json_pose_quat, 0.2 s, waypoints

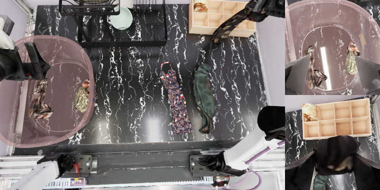R 556 -398 265, 78 -2 -63, -11 -99 -11, 66. L 342 342 253, 69 -6 -72, -8 -100 0, 87. Camera 155 8 718, 19 -2 -98, 0 -100 2
{"right": {"position": [0.556, -0.398, 0.265], "rotation": [0.027, -0.899, 0.074, -0.430], "gripper": 0.066}, "left": {"position": [0.342, 0.342, 0.253], "rotation": [0.016, 0.926, -0.036, 0.375], "gripper": 0.087}}

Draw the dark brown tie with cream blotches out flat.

{"right": {"position": [0.560, -0.398, 0.275], "rotation": [0.028, -0.892, 0.064, -0.446], "gripper": 0.027}}
